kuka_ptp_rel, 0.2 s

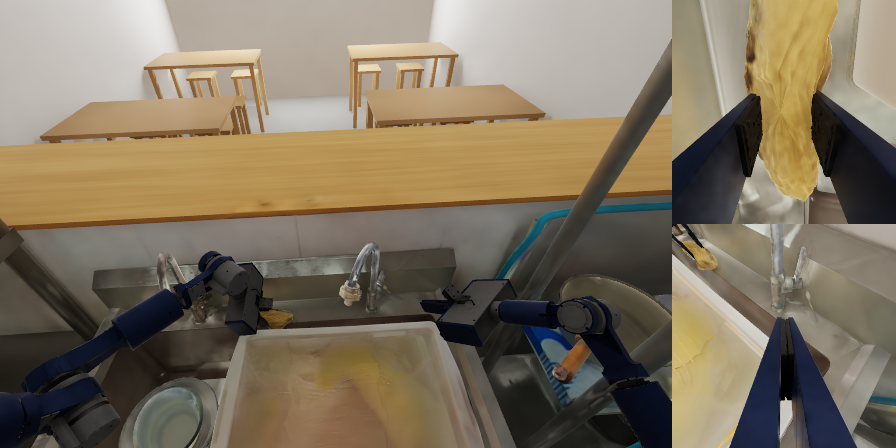R joints -83 67 81 -103 52 65 -35, 567 -190 397, 52 54 -66, 72 -70 0, 0. L joints -121 -89 133 -60 -21 68 53, 620 229 263, 22 -15 -96, -98 -4 -22, 29. Torso joints 646. Base. Camera 114 -2 1032, 76 4 -65, 3 -100 -2

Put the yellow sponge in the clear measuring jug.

L: PTP_REL {A1 0.06, A2 0.51, A3 0.01, A4 -2.94, A5 -0.16, A6 2.29, A7 -0.32}
L: GRIP(12.4)
